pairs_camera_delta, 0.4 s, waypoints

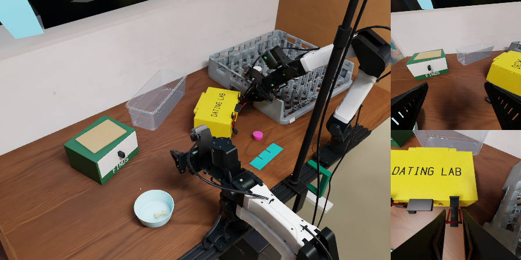R 201 -128 1313, -67 41 62, 27 -64 72, 27. L -27 52 1040, -62 -38 69, 78 -37 50, 96. Camera 881, 0 -75 -66

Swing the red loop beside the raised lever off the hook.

R: position x=+2 y=-5 z=-7 rotation rx=+0.8 ry=-1.0 rz=+1.6 grip=-2 | L: position x=+0 y=+0 z=+0
